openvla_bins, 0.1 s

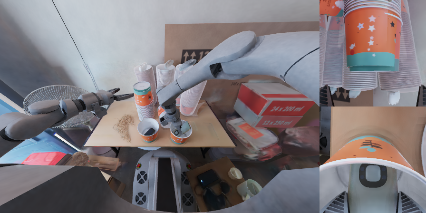R 158 185 708, 36 65 67, -16 -66 73, 69. L -225 -94 583, 49 -37 79, -86 -34 38, 119. Base. Camera 708, -1 -74 -67

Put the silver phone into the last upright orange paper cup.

126 126 130 130 127 127 125 128 128 128 128 128 128 255 128 128 128
